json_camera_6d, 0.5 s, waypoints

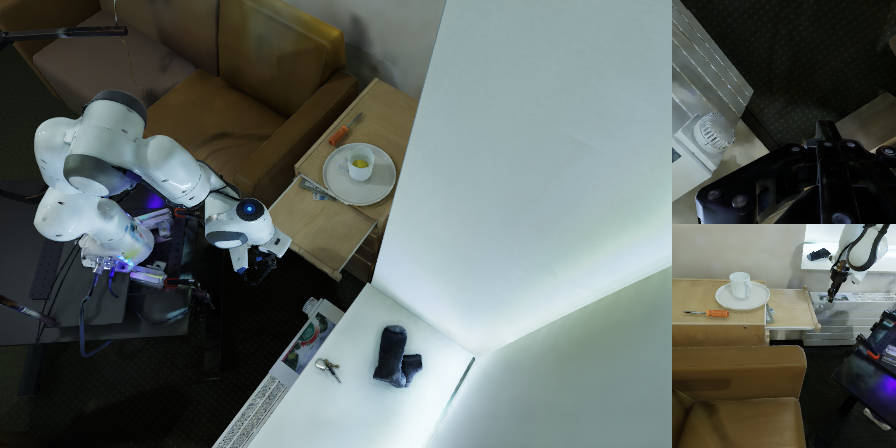R -212 116 1412, 2 45 89, -27 -86 44, 0. Camera 1354, -1 -46 -89
{"arm": {"position": [-0.212, 0.116, 1.412], "rotation": [-0.963, 0.251, -0.099, -0.268, -0.859, 0.436], "gripper": 0.000}}

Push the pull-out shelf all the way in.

{"arm": {"position": [-0.214, 0.102, 1.464], "rotation": [-0.938, 0.324, -0.124, -0.345, -0.831, 0.437], "gripper": 0.000}}
